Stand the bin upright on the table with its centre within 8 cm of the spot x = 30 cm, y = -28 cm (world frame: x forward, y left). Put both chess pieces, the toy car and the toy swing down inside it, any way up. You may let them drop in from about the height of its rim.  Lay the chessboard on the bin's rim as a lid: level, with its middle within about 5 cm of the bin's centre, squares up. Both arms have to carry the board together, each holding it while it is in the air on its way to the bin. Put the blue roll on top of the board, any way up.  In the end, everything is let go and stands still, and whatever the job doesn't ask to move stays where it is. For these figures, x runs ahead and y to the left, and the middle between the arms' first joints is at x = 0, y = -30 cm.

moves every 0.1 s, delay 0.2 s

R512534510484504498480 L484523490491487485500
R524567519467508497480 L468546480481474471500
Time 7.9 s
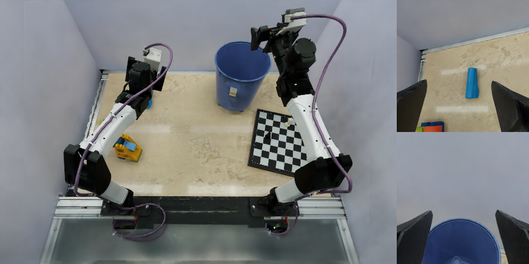C562 R562619409476476594597495523087 L453672405492528596594533498087

R533584526459511496471 L455556474478464463500
R539584527458513497484 L445554473478457462500
R539578522461513498489 L446544474482454465500
R537570517464513498500 L451536474485453467500
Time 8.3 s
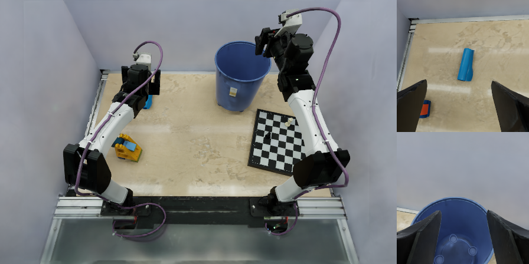C562 R569638417483507598598497517053 L443686399479550584598510518087

R536561518469512499500 L453533474487451470500
R536556519473512500500 L454534473488450472500
R525534514484509500500 L455535473488448475500
R514511508494505501500 L456534472489448477500
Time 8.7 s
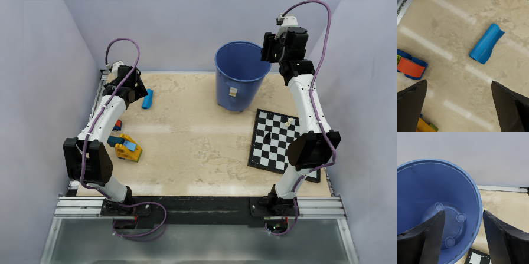C562 R580659425494540592600498507052 L429698393464570561580490559087

R504492500501503501500 L458532472490447479500
R500478500505501501500 L459531472490446481500
R499477501506501501500 L459529476491450484500
R499477501506501501500 L459528479492454487500
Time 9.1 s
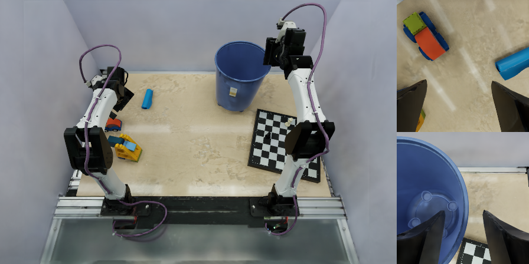C562 R584668426498549587600498503052 L415710387456584531539487591087

R499479501506501501500 L472517484494469492500
R500479501506501501500 L486505489497481495500
R500481500505501501500 L498495495499491498500
R499483500505501501500 L500491499501495499500
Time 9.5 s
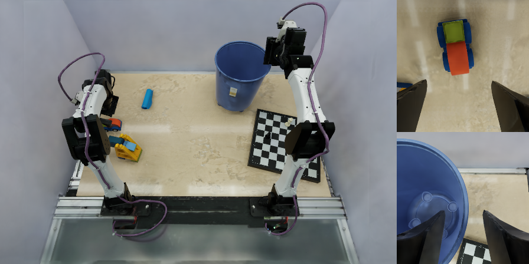C562 R584667426498548588600498503052 L404720382458590508503493600087

R499487500503501501500 L500491499501497499500
R500492499 L500492499
R499493499 L500493499
R499497499 L500495499
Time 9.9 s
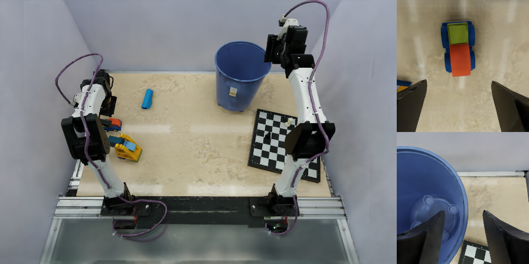C562 R584663427499546589600499502052 L404718383458591508500492600087

L500498498
R499499499 L500499498
hold
hold
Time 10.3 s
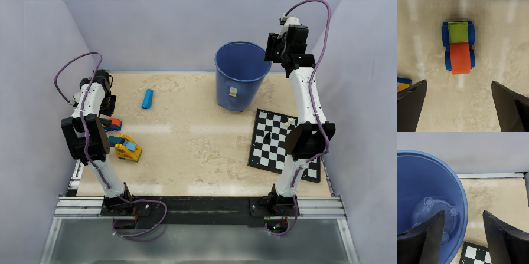C562 R584663427499545589600499501052 L404717382458591507499492600087

hold
hold
hold
hold
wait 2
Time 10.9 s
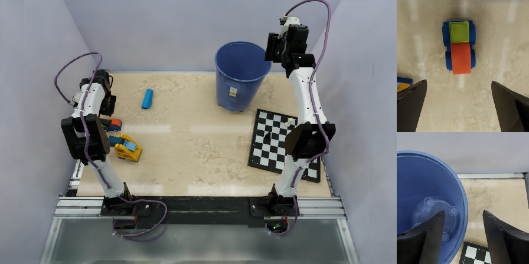C562 R584662427499545589600499501052 L404718382459591507499492600087

hold
R501513511503500500500 L492514509502501501500
R503525522507500499500 L484529517505502502500
R503543526504500499500 L479542517504501502500
R503555526500500499500 L477555512
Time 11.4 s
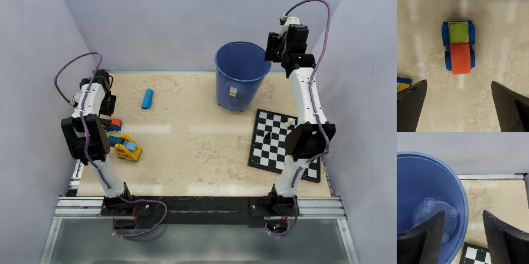C562 R584663428499543590600499501052 L403718384458590510500489599087

R503542519499500499500 L480560503497500500500
R503535514497500499500 L485560496494500499500
R503532510496500499500 L490544495495500499500
R503530508495500499500 L494529497497501499500
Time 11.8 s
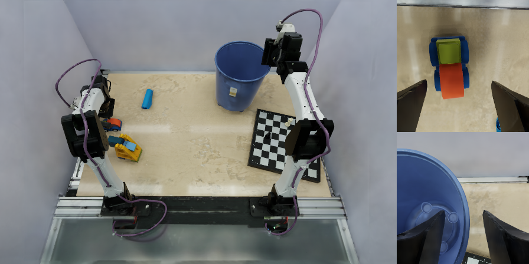C562 R584671431499541591600499501052 L398731385457590509499489599087

R503531508495500499500 L496518499
R503531507495500499500 L497514498
R503531507494500499500 L497515495
R503532507494500499500 L497515494497500500500
